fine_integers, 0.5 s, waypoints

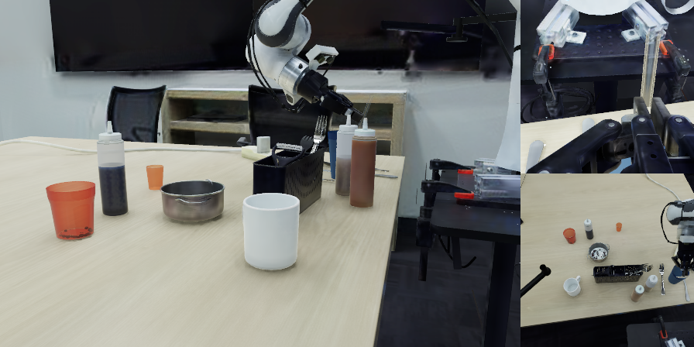R 381 22 160, -87 6 -50, 7 100 -1, 9. Camera 144 1145 257, 40 -89 -21, -91 -41 0
38077,2224,16013,-766,-20903,-352,926

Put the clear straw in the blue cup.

38088,1899,16241,-661,-20874,-345,3973
